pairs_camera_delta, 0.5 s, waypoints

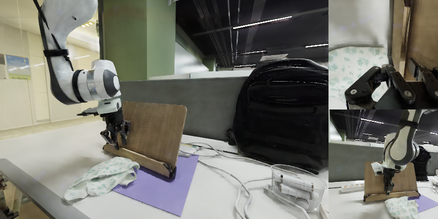R -192 154 584, 10 95 29, 56 -29 78, 36. Camera 303, 2 -99 -13

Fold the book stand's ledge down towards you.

position x=+30 y=+19 z=-16 rotation rx=+0.0 ry=-0.1 rz=+0.0
